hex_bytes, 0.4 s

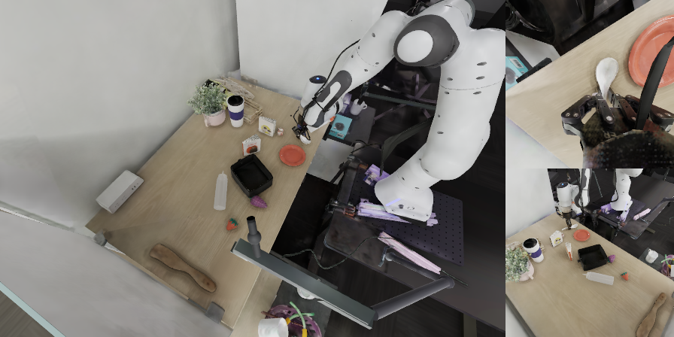R 259 872 760, -1 100 0, -83 -1 -55, 21. Camera 887, 0 85 53, 100 0 0

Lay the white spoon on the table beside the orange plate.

8027FB800800800800FEC
